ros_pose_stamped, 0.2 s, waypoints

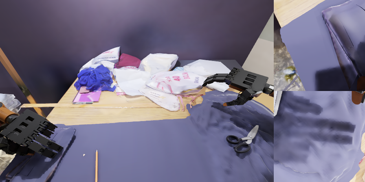R 619 -493 166, 13 11 -98, -98 -15 -15, 131, tips -97 -54 163, -165 -191 134, -142 -215 130, -37 -90 42, -19 -109 35. L 389 461 29, 1 1 -100, 22 -98 -1, 102, tips -99 66 156, -143 169 142, -119 190 140, -37 90 42, -18 109 35. Base. Camera 92 0 600, 80 0 -60, -1 -100 0
right_pose: {position: {x: 0.6189, y: -0.4932, z: 0.1655}, orientation: {x: -0.758, y: 0.646, z: -0.014, w: 0.087}}
right_gripper: {position: 0.1306}
right_thumb: {thumb_x: -0.0968, thumb_y: -0.0542, thumb_z: 0.1631}
right_index: {index_x: -0.1650, index_y: -0.1910, index_z: 0.1338}
right_middle: {middle_x: -0.1421, middle_y: -0.2147, middle_z: 0.1297}
right_ring: {ring_x: -0.0372, ring_y: -0.0903, ring_z: 0.0424}
right_little: {little_x: -0.0189, little_y: -0.1089, little_z: 0.0348}
left_pose: {position: {x: 0.3892, y: 0.4614, z: 0.0293}, orientation: {x: -0.994, y: -0.110, z: -0.005, w: 0.004}}
left_gripper: {position: 0.1023}
left_thumb: {thumb_x: -0.0987, thumb_y: 0.0664, thumb_z: 0.1556}
left_index: {index_x: -0.1428, index_y: 0.1689, index_z: 0.1416}
left_middle: {middle_x: -0.1188, middle_y: 0.1905, middle_z: 0.1401}
left_ring: {ring_x: -0.0369, ring_y: 0.0905, ring_z: 0.0423}
left_little: {little_x: -0.0184, little_y: 0.1090, little_z: 0.0348}
base: {forward: 0.0000, left: 0.0000, turn_left: 0.000}

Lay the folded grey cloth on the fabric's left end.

right_pose: {position: {x: 0.6190, y: -0.4930, z: 0.1656}, orientation: {x: -0.757, y: 0.647, z: -0.013, w: 0.087}}
right_gripper: {position: 0.1301}
right_thumb: {thumb_x: -0.0969, thumb_y: -0.0544, thumb_z: 0.1630}
right_index: {index_x: -0.1653, index_y: -0.1913, index_z: 0.1335}
right_middle: {middle_x: -0.1425, middle_y: -0.2151, middle_z: 0.1293}
right_ring: {ring_x: -0.0372, ring_y: -0.0904, ring_z: 0.0426}
right_little: {little_x: -0.0189, little_y: -0.1090, little_z: 0.0350}
left_pose: {position: {x: 0.3909, y: 0.4631, z: 0.0291}, orientation: {x: -0.994, y: -0.110, z: -0.005, w: 0.011}}
left_gripper: {position: 0.1055}
left_thumb: {thumb_x: -0.0988, thumb_y: 0.0654, thumb_z: 0.1562}
left_index: {index_x: -0.1455, index_y: 0.1721, index_z: 0.1415}
left_middle: {middle_x: -0.1219, middle_y: 0.1941, middle_z: 0.1388}
left_ring: {ring_x: -0.0368, ring_y: 0.0905, ring_z: 0.0427}
left_little: {little_x: -0.0182, little_y: 0.1089, little_z: 0.0353}
